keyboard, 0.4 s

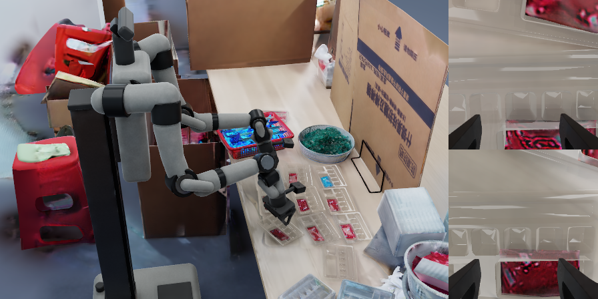R 202 1222 1359, 20 97 13, 57 -1 -82, 51. L 192 1237 1683, 29 96 5, 13 1 -99, 51. Base. Camera 1283, 0 56 83, 100 0 0

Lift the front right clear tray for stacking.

R> a1 f13 w3 q1 j1 L> w1
